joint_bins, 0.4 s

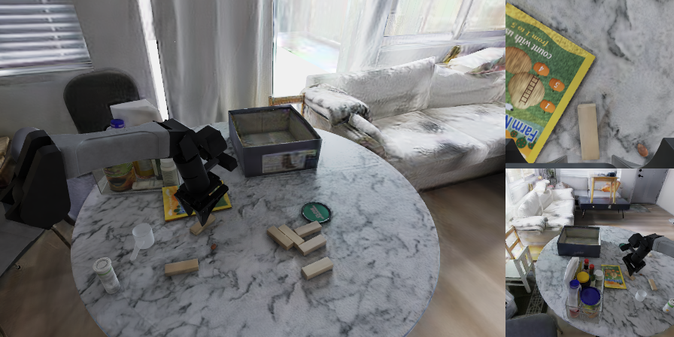R joints -11 144 134 -65 -2 -4, 496 -90 51, 24 -1 -97, -10 -99 -2, 51. Camera 148 -518 583, 67 47 -58, 58 -81 1

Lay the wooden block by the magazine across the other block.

127 129 130 125 127 129 178
